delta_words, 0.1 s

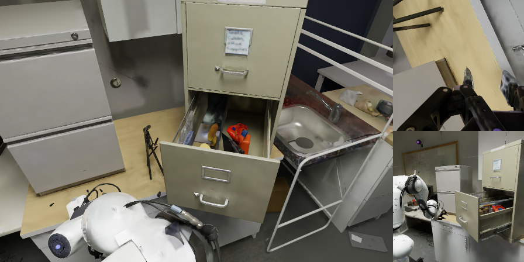R -340 841 589, 4 61 79, -24 78 -58, 41. Camera 929, 0 63 78, 100 1 0

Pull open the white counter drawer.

R left 28 down 72 near 38 tipaway 5 ccw 12 tipright 9 open 1
